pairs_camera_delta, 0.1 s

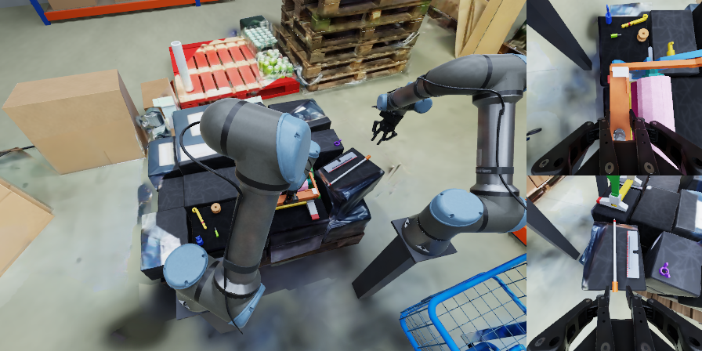R 611 -187 1404, -39 76 52, -60 -64 49, 34. L 94 101 1133, -24 62 74, -22 -78 58, 37. Camera 1146, -1 -61 -79

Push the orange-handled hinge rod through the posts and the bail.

R: position x=+8 y=+6 z=+13 rotation rx=-0.1 ry=+0.0 rz=-0.2 grip=+1 | L: position x=+0 y=+0 z=+0 rotation rx=+0.0 ry=+0.1 rz=+0.0 grip=-37
